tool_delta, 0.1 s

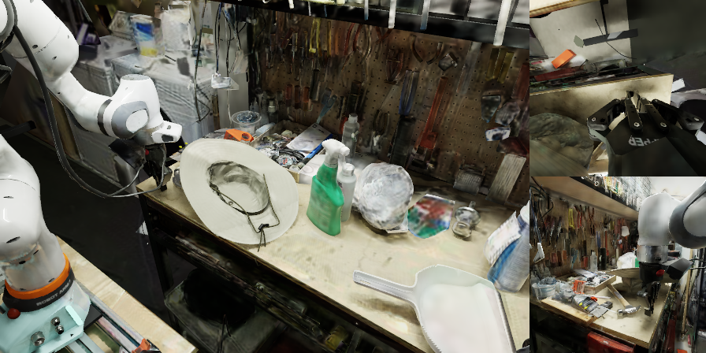R -314 664 893, 3 100 0, -69 2 72, 14. Camera 693, 0 58 82, 100 0 0

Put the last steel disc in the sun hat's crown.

R501503471500500499486
